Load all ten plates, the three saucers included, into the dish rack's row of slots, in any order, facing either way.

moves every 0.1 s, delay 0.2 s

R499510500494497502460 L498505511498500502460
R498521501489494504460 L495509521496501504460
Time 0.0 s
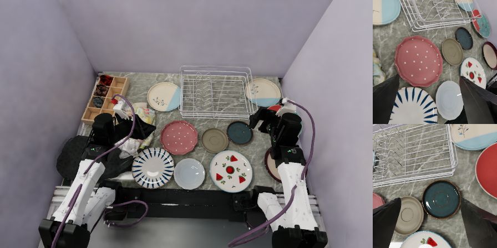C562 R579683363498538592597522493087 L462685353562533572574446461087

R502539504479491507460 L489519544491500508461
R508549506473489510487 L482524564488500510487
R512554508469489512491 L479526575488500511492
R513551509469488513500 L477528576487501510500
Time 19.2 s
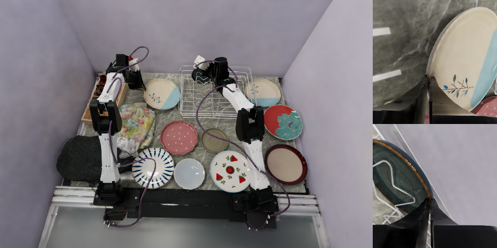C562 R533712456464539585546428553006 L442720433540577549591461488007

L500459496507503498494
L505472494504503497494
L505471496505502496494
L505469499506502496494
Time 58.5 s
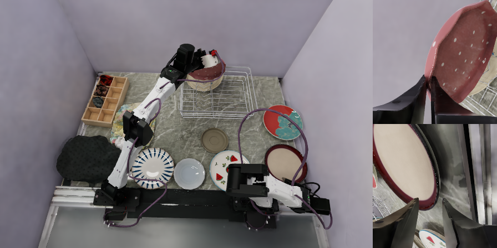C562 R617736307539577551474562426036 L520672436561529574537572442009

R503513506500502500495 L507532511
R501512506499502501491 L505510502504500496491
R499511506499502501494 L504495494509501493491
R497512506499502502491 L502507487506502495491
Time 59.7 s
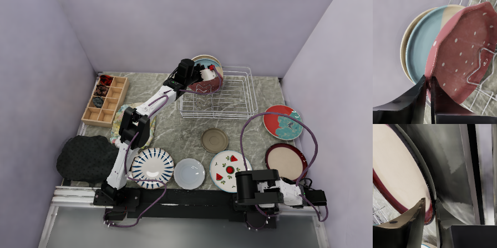C562 R620741310540578549472561426016 L521691434562533571536569437009

R480520497497500508500 L499518508491499500492
R478521497497500508484 L498513505494499500492
R477521496496500509484 L498510503495499500492
R478520496496500508491 L497511502496499500492
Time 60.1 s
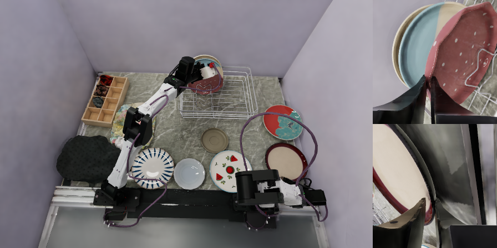C562 R620742310540577549472561426009 L521694437563537569536565433009

R478519496496500509491 L498511502496499500492
R487496504502498505491 L497512502496499500492
R495472513509496500491 L497512502496499500492
R496454513509496500491 L497511502496499500492
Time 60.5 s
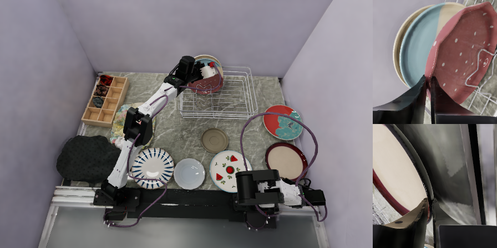C562 R620742311540577550472562427009 L521694437563537569536565433009

R496439512508497499492 L498510502496499500492
R498430511507497497492 L498509501496500500492
R496428511507496497492 L499508500
R491419519508490492492 L501506498
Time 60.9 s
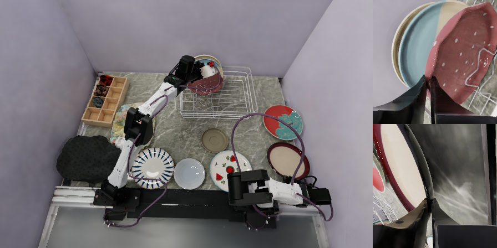C562 R621729311542575551474564427009 L521695438562538569537563432009

R488410525509484487492 L502505498
R487432526507482488492 L502505498
R488457523505484493492 L502505498
R490482517505489498492 L502505498
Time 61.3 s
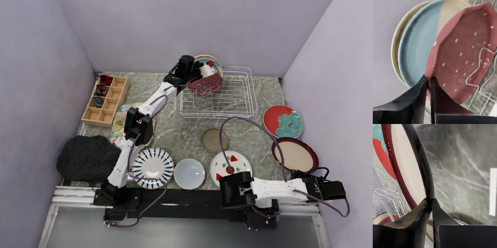C562 R620707314545571554487565425009 L520695438562538569537563431009

R492489513505492500492 L501505498
R499486510506496497492 L501505498
R503484510507496495492 L501505498
R504483510507496494492 L501505498
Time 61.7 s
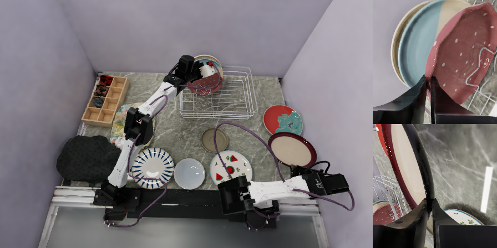C562 R617707316538573556489564424009 L520695438562538569537563431009

R504483510507496494492 L501505498
R504483510507496494492 L501505498
R504484510507497494492 L501505498
R503485509506497495492 L501505498
R501489508505497496492 L501504498
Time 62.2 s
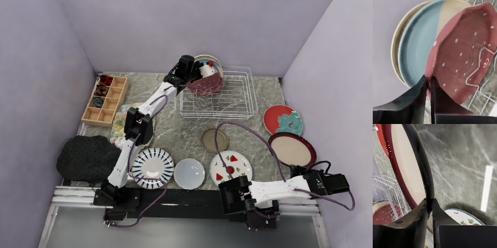C562 R617705316539572557491565425009 L520695438562538568537563431009

R500494505504499499492 L501504498
R500498502 L501504498
L501504498
R500502499 L501504498
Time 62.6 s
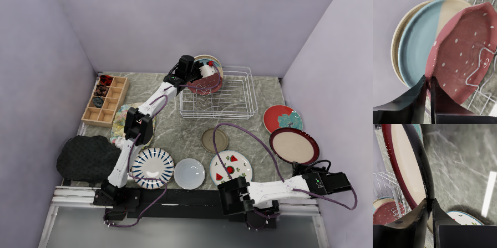C562 R618702319540567562496569428009 L520695438562538568537563431009

R500503499 L501504498
R500503499 L501504498
R500503498 L501504498
R500503498 L500504499
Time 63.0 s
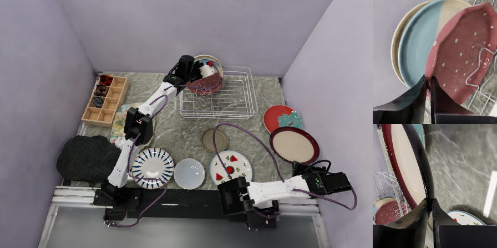C562 R618702319540567562495570428009 L520695438562538568537562431009

R500503498 L499504499
R499503499 L499504499
R499503499 L500504499
R499503499 L500504499
R500503499 L499504499
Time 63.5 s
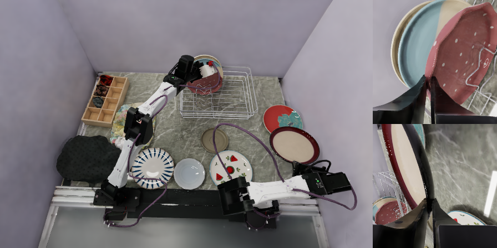C562 R618702319540567562495570428009 L520695438563538568537562431009

R500503499 L498504500
R500503499 L498504500
R498499503497496498492 L494481506506497499514
R496495507496493495492 L490459512512495497514
R492486517494485489492 L491459512512495496512
R491475525493479483492 L492457512513495496500
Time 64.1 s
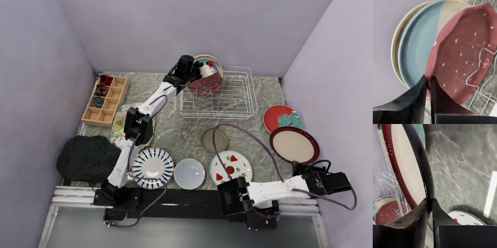C562 R617702320539567563497569428009 L521696438563538567536562431020

R492464531493475478492 L486450508514495496500
R495458534494474475492 L480445503515495495500
R496459536494475474492 L472445490513496496500
R496461537495475473492 L467443480511496497500
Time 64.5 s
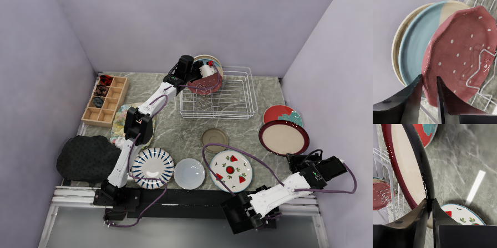C562 R609695329528566569527564428009 L520695438564536568537563432022

R493462538496476472492 L463452460499497496514
R492461539497476472492 L463461446490497495514
R490461539498476472492 L472472428479499495511
R488462539498476472492 L482485416470501495500
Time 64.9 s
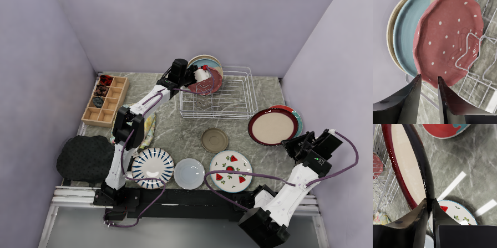C562 R601688341515567573561552439009 L512693424565542563536557426035

R486465538498476472492 L489497413464502497500
R484467538498476472492 L492509411461503498500
R483468538499476472492 L492517413460503500500
R482468539500476471492 L492520413459503500500
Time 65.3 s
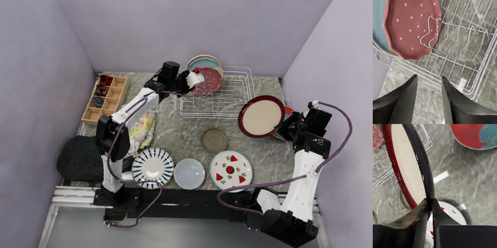C562 R591679353504567574586536463009 L507691400568558545535529411035

R482468540502476471492 L492520418461503500500
R481468541503475470492 L492519423462503500500
R480468542505475470492 L493531427460504501500
R479469543506475470492 L495541431459504502500
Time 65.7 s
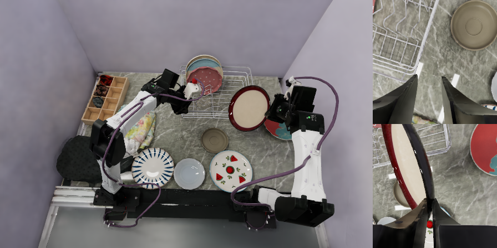C562 R580673365494569572598517493009 L504701375569571514530489405035

R478470544509475470492 L495543434458504503500
R477470545511476470492 L495545436458505503500
R476469548515476471492 L495544440459505503500
R475466552519476471492 L494540442460504502500
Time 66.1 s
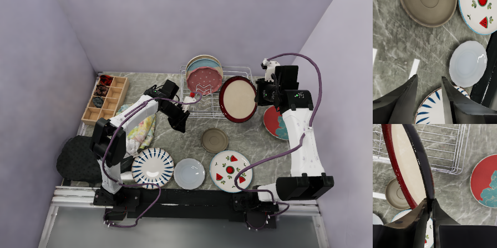C562 R568668379485569571597496525009 L502714355567572481528452417035

R473467553521476473492 L493535453465503501500
R471468555524476474492 L493532462469502501500
R466470555526475475492 L495521481481501500500
R463471554527473476492 L497511495492501500500
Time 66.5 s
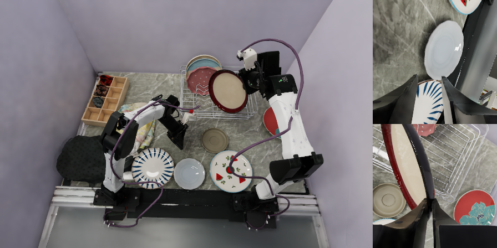C562 R557665392477567571582474551009 L499727339564561453529425441035

R462473553527473477492 L499502502
R461473553528473477492 L499498504
R463475552529474478493 L498498504
R463476550530475478493 L498499504
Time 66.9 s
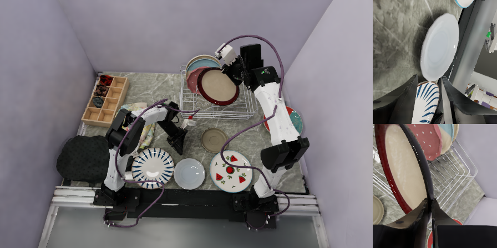C562 R544667405467563570557454568008 L499730336564557448530420449035

R467477545528478480493 L498499504
R470477541527481482493 L498499504
R485468530524489487493 L498499504
R498458522522496492493 L498499504
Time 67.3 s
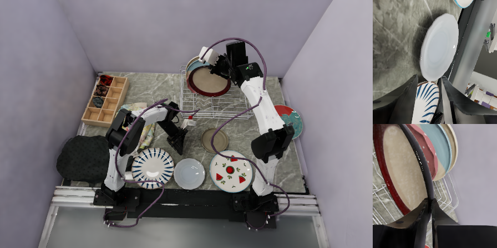C562 R533672417458560568529438573008 L499730336564557448529420448035

R506454515520501495493 L498501503
R508453512518503497493 L498502502
R509459511516504498493 L498503502
R509462510515504498493 L498503502
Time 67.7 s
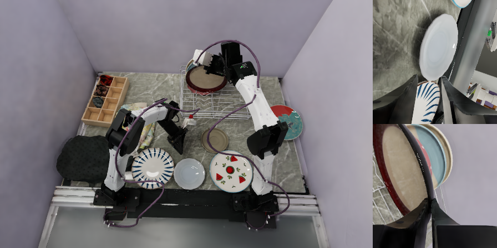C562 R530671420455558568521432571008 L499729337564557448527420447035

R509463510514504498493 L498502502
R509463509514504498493 L498502501
R509464509514504498493
R508471508511505499493
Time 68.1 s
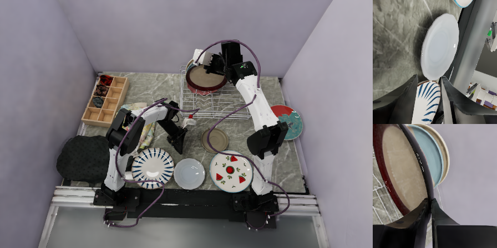C562 R530669421455556570520430569008 L499730337564557448528420447035

R508481504508504499493
R506486500504503499493
R504491498
R503493496
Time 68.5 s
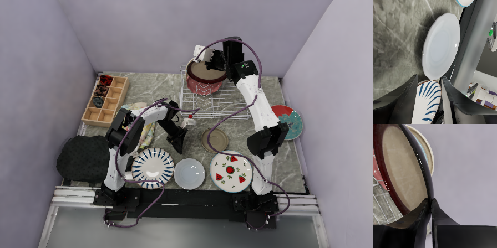C562 R532664424458550576520424562008 L499730337563558448529421446035

R501494496
R501495496
R501495496
R501496496
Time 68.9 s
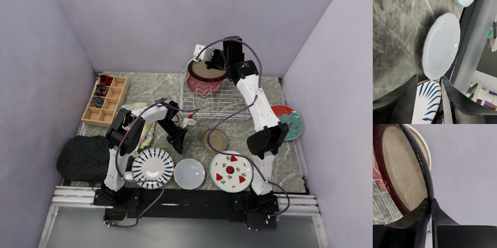C562 R532663424459550576520424561008 L499730337563558448529421446035

R500498497
R500502498
R499505499
R500507499
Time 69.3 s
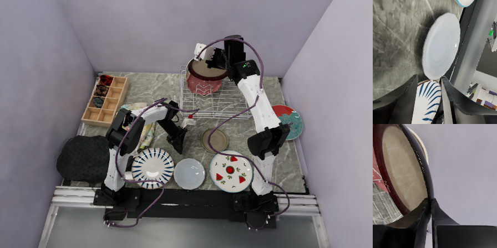C562 R532661424459549577521423560008 L499730337563558448529421446035

R499506500
R500505500
R500505500
R500504501
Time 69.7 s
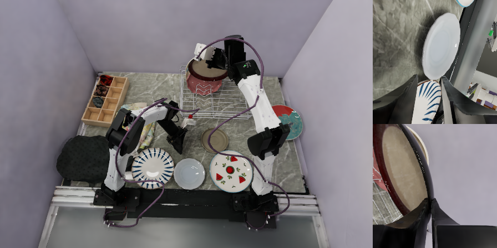C562 R532661423459549577521423561008 L499730337563558448529421446035

R499504501
R493516504498496498493 L503511492499500500500
R487528506497491495493 L506523484
R485536508496489494493 L507525482
R483544510495488493493 L508520486
R485551512493491494493 L512512492
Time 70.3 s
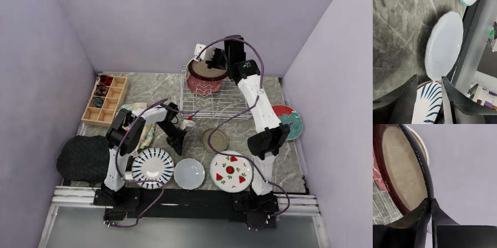C562 R532661423458549576518423561008 L498733335563558448530420447035

R487557514491494494493 L512509492
R488560516490496495493 L511508490500500499495
R489560517490497496493 L511507489499501499495
R490547513494497499493 L511505490500501499491
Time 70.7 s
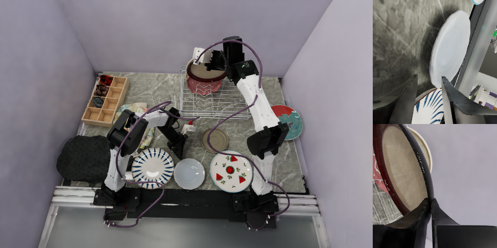C562 R530665424455552573512423562008 L499738333563558448530421447035

R490532507498498501493 L510506489500500499494
R490532501498498503493 L508507488499500499491
R491528495499498504493 L508507489499500499494
R494527493497498504493 L508506492501501499493
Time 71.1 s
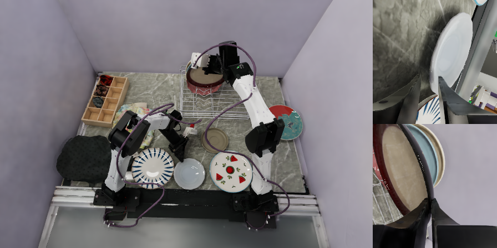C562 R529679426456558569510427568008 L501741329562558448531420448024

R496525495495499504493 L507507493
R497527500491499503493 L506509494
R499535502487499502493 L504510495502501500500
R498541504484499502493 L502512495502501502500
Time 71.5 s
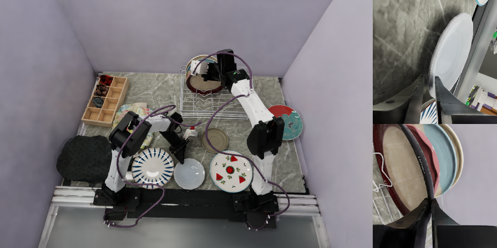C562 R529685425456559567510429569008 L502741328563557447530420449017

R497549505480498502493 L500514494502502503500
R496547507483499500493 L499516493502502503496
R497542507486499499493 L497519492502503504500
R499535503489499498493 L496519491502503504484
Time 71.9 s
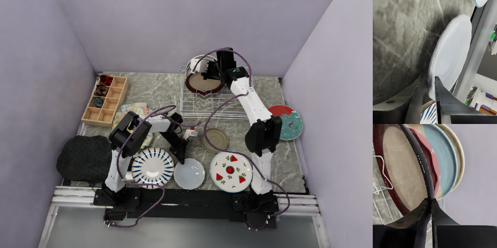C562 R528688427454562564511433573008 L502741328564557448531419450016

R499528502491499499493 L495520491502503505486
R500526500492499500493 L495520492502503505492
R500527500492499500493 L495521495504504505493
R500529500492499499493 L500499496502503503493
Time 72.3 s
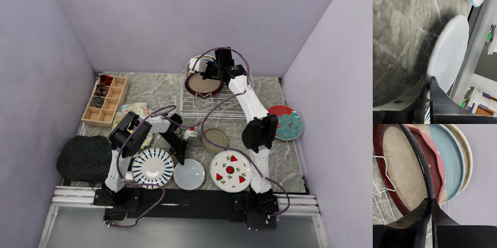C562 R528689428455564562511435575008 L502741326565554446530417453007

R500529500492499499493 L504477495500502500493
R500528500493499499493 L504460496
R500522499494500500493 L505445498502502499494
R501512498496500500493 L505448501505503498500
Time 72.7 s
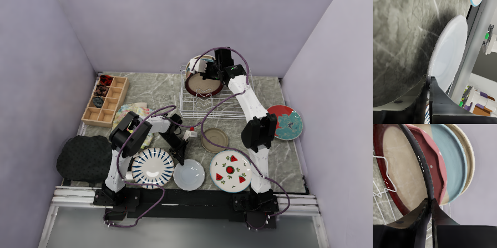C562 R528693428455566560510437577008 L502739326564553445531416455005

R499508496496500500493 L506455502505502497500
R498508496497500500493 L504469497502502498500
R499508496497500500493 L502480494
R499508496497500500493 L502485493
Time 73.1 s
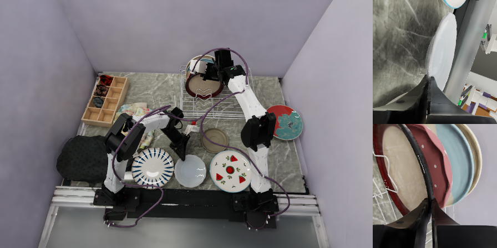C562 R528694429455566560510438577008 L503728328564556448530419450004

R499508496497500500493 L504485495
R499507496497500500493 L505485496501501497497
R499507496497500500493 L505485496501501497497
R499507496497500500493 L505485496501501497496
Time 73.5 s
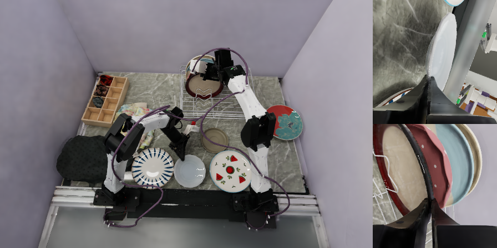C562 R528694428455566560510438577008 L503728328563556447531419451004

R499507496 L504487497501501497497
R499507496 L503492499
R500507497 L502497500
R500507497
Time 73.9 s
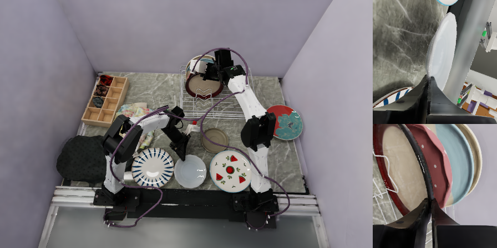C562 R528694429455566560511438578008 L504725327563557447529420448004

R500507497
R500507497
R500507497
R501506497
R500506497
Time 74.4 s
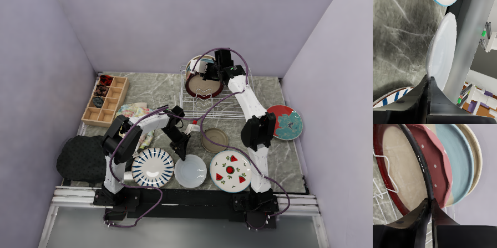C562 R528694429455566560511438578008 L504724327564556447528419448004

R501506497
R501506497
R501506497
R501506497 L499502500
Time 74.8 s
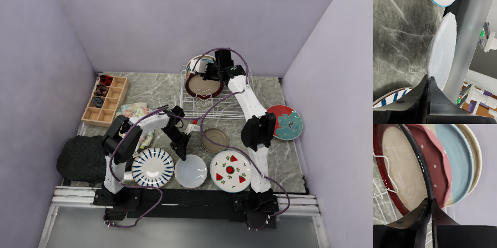C562 R528694429455566560511438577008 L504724327564555447528419449004

R501506497
R501506497
R501506497
R502506497
R502506497
R505482507507501500515
R508458518517502500515
R508459517517502500514
R506455517518502500500
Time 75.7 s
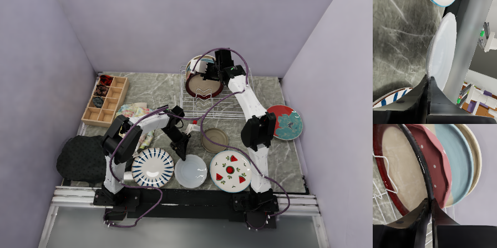C562 R528696428454567559511439578021 L504724327564555447528419449004

R512452511517502500500
R518448503516501499500
R524439494515502500500 L500496508504500500497
R529430488515503501500 L501490516509499500497
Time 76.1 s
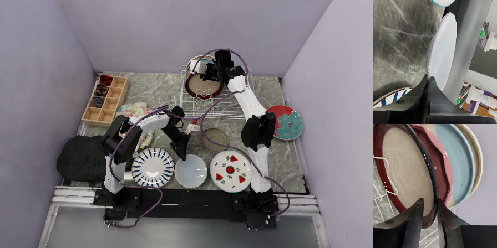C562 R528695428453565560511438577022 L504724327564555447528419449004

R539420488517514508514 L504474536520498497497
R546416488519524516514 L506458554530497496497
R548425490519532523510 L505444568538496494497
R550431496521537528500 L503433574542495494497
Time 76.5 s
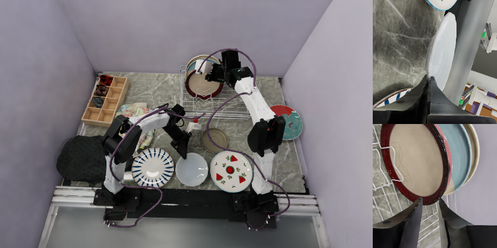C562 R534689421454565561517439577030 L506722330565557450526421444004

R549442499520539530500 L501429575544494494497
R548450500520540531500 L500430576544493495497
R549454499520541532500 L501441576542493496497
R549454497521541532500 L502449579540492497497
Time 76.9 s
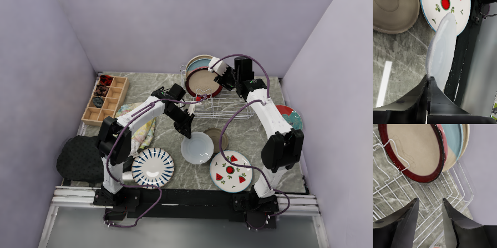C562 R546684410463555575556448565036 L511703353574563476520446419004

R551454496522542532500 L502448580541492497497
R552454495523542532500 L503447583542492497497
R552456494523542532500 L503447585544492498497
R553460492523542531500 L502445586545491498497
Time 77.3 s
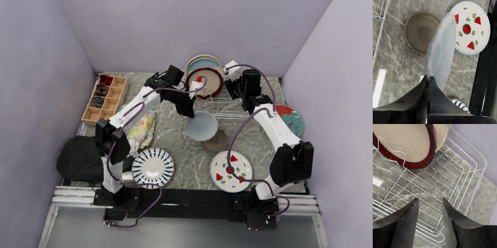C562 R556688403478546586586467540036 L514687371579561499520473406004

R554463490523542531500 L501451588547491500497
R555466489523542530500 L500457589548492502497
R555469487524542530500 L501474588548493506497
R556471487524542529500 L503487588547493509497
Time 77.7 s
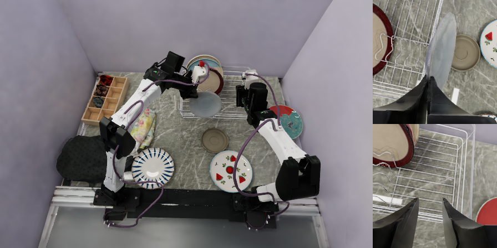C562 R566691396495541591599489510036 L517678388581556517521500402004

R555474486524542529500 L504498579542493511497
R555475485524542528500 L507499571539494511497
R555478484524542528500 L504485553532495506497
R554481483523542527500 L499469538526495501497
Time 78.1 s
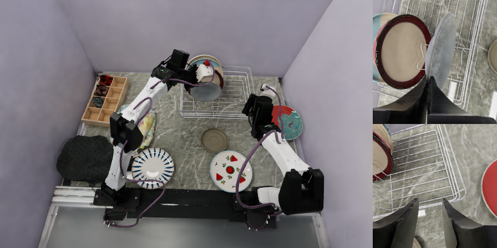C562 R577697387517538591596516476036 L520684406576556533518530406004

R553486482523542526500 L499457527522495497497
R552490482522542525500 L498453526521494496496
R551496481521542524500 L498453525520494496496
R551499481520542523500 L498453525520494496496
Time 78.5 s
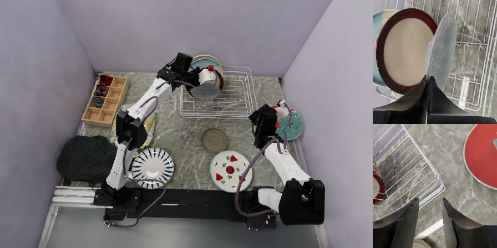C562 R588703379537540584574542448036 L522690411574558535514538408004

R549506482518542522500 L498453525520494496497
R547513482516541522500 L497459524519493496496
R545518483515541521500 L497469518514494497496
R544524483514541521500 L497478511509496497496
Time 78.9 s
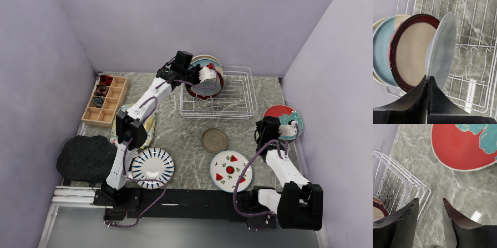C562 R598712370553546572538562432036 L522685413574554540516545412004

R542525483514541520500 L498484505505498498496
R540522483515541520500 L499487501503499498497
R535516487514537517500 L499490499
R531512491513532515500 L499492498
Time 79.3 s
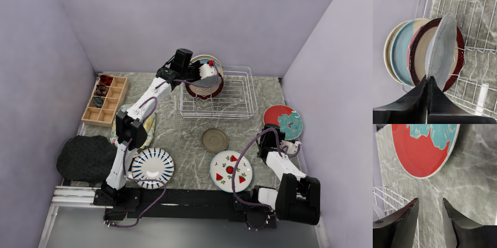C562 R608728361561561552490570430036 L522681418573548548520552417004

R527496501512523506500 L499495498
R525482510512515499500
R521476514511509494500 L500506499
R519475515509506492500 L500509499
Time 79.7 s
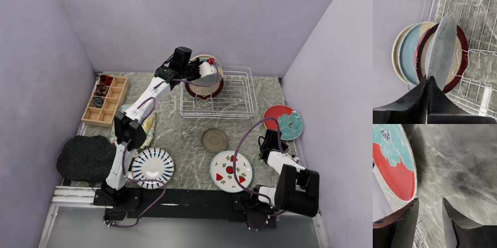C562 R613734356561568540462570440036 L521676417574546550521554419004

R518476515508505492500 L500510499
R517476515507504491500 L500508500
R517476515507504491500 L500505500
R517476514507504491500 L501502500
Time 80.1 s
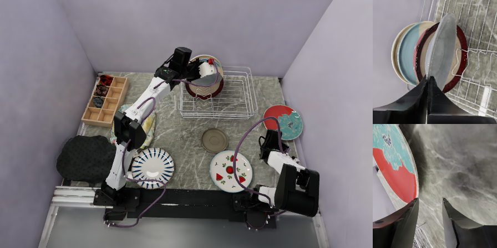C562 R613734356562568540459571442036 L521678417574547549521553418004

R517477514506504491500 L501502500
R515479512505504492500
R512484508503503493500
R507492502501502495500 L500502500
